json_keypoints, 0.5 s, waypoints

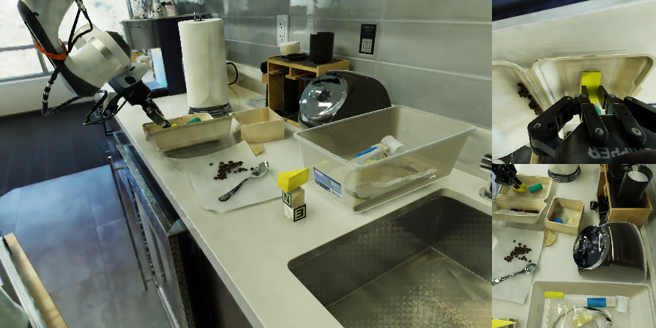R 582 443 32, 46 -21 -86, 45 89 2, 23. Camera 79 -440 377, 61 65 -45, 70 -71 -6
{"arm": {"points": [527.3, 468.1, 136.1, 572.5, 423.6, 31.9, 591.7, 462.2, 32.8]}}

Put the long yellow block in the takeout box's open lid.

{"arm": {"points": [526.8, 467.3, 137.2, 565.9, 410.7, 32.8, 597.2, 473.5, 34.0]}}
